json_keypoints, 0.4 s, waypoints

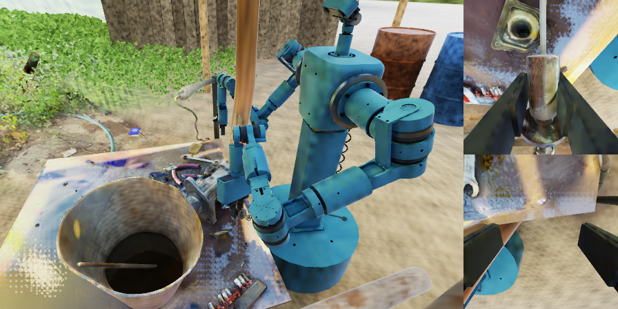R 384 -422 132, 1 -1 -100, 1 -100 1, 72. L 385 230 144, 1 23 -97, -84 -52 -13, 23. Camera 476 858 835, -9 -82 -56, -99 11 0
{"right": {"points": [382.2, -420.9, 252.3, 383.4, -376.3, 131.7, 384.1, -468.3, 132.8]}, "left": {"points": [383.3, 202.6, 260.7, 366.7, 218.6, 141.1, 402.6, 241.0, 146.7]}}

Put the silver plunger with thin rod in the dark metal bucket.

{"right": {"points": [382.3, -420.9, 252.4, 383.4, -376.3, 131.9, 384.2, -468.3, 133.0]}, "left": {"points": [440.0, 215.1, 377.3, 455.1, 246.4, 262.0, 470.5, 257.4, 268.7]}}
